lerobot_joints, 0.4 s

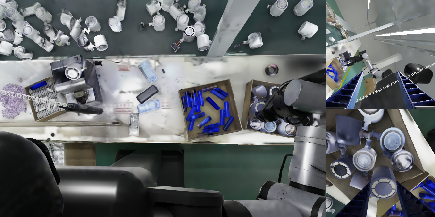R joints 3 -56 -15 -86 -59 86 26, 228 -529 95, -2 -3 -100, -78 63 0, 53. L joints -30 57 -2 -59 159 100 107, 376 251 473, 10 -96 25, -33 21 92, 70. Camera 154 -198 855, 10 6 -99, 0 -100 -6
{"right_j1.pos": 3.2, "right_j2.pos": -56.1, "right_j3.pos": -14.7, "right_j4.pos": -86.5, "right_j5.pos": -58.9, "right_j6.pos": 85.9, "right_j7.pos": 25.9, "right_grip.pos": 51, "left_j1.pos": -30.0, "left_j2.pos": 57.4, "left_j3.pos": -2.2, "left_j4.pos": -59.2, "left_j5.pos": 158.8, "left_j6.pos": 99.6, "left_j7.pos": 106.8, "left_grip.pos": 67}

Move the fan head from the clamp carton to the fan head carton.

{"right_j1.pos": 2.3, "right_j2.pos": -55.2, "right_j3.pos": -13.3, "right_j4.pos": -84.4, "right_j5.pos": -58.0, "right_j6.pos": 84.3, "right_j7.pos": 24.9, "right_grip.pos": 11, "left_j1.pos": -30.0, "left_j2.pos": 57.4, "left_j3.pos": -2.2, "left_j4.pos": -59.2, "left_j5.pos": 158.8, "left_j6.pos": 99.6, "left_j7.pos": 106.8, "left_grip.pos": 68}
